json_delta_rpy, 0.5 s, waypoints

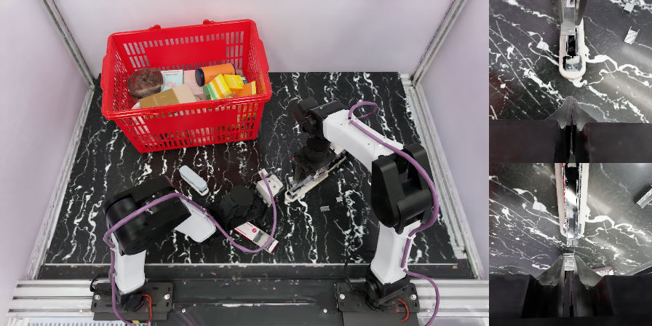R 304 -129 81, 0 1 -100, -81 -58 -1, 12. L 254 -63 35, 55 -76 -35, -81 -58 0, 0. Camera -170 13 957, 51 1 -86, 0 -100 -1

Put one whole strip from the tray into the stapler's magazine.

{"right": {"position": {"x": -0.4, "y": -3.5, "z": -6.6}, "rotation": {"roll": -0.3, "pitch": -0.3, "yaw": 1.1}, "grip": 0.09}, "left": {"position": {"x": -0.6, "y": -0.5, "z": 0.2}, "rotation": {"roll": 0.0, "pitch": 0.0, "yaw": -0.1}}}
